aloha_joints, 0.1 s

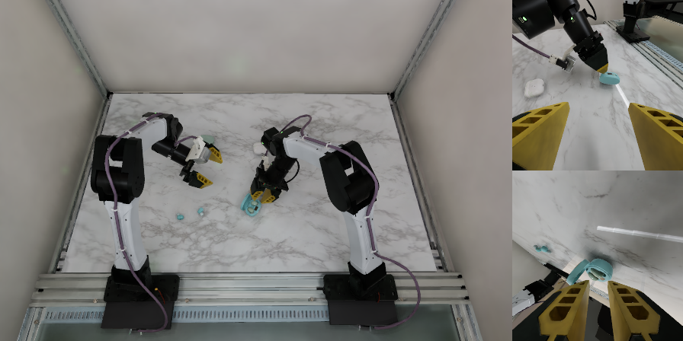R joints 32 124 88 -62 -38 29, 264 -22 40, -41 46 -78, -12 -88 -46, 26. L joints -6 123 87 -74 61 112, 322 113 109, -28 -85 -44, -95 31 0, 76. Camera -164 1 956, 50 -1 -86, -1 -100 1
[-0.112, 2.143, 1.524, -1.298, 1.067, 1.960, 0.81, 0.567, 2.170, 1.536, -1.083, -0.655, 0.499, 0.27]

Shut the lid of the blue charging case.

[-0.112, 2.143, 1.524, -1.298, 1.067, 1.960, 0.82, 0.559, 2.125, 1.559, -1.158, -0.654, 0.483, 0.26]
